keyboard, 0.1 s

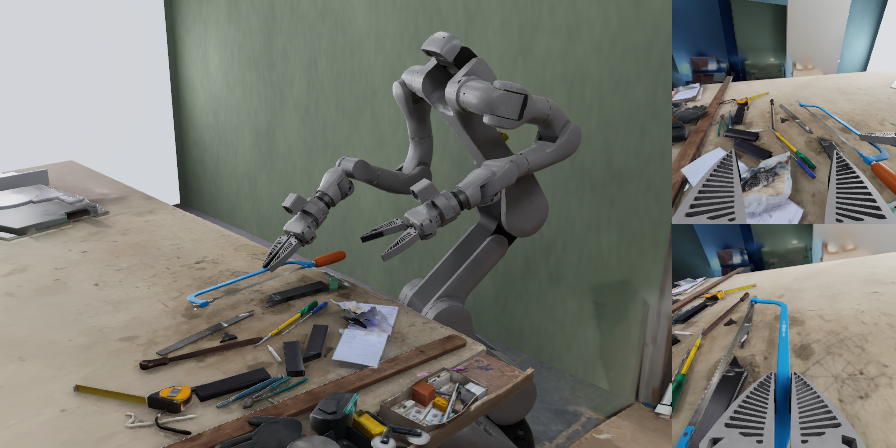R -186 776 1783, -58 55 -60, -66 12 74, 19. L 98 652 1613, -86 39 -33, -36 0 93, 119. Camera 835, 0 34 94, 100 0 0

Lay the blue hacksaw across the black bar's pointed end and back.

R> a7 f1 w9 x19 L> x1
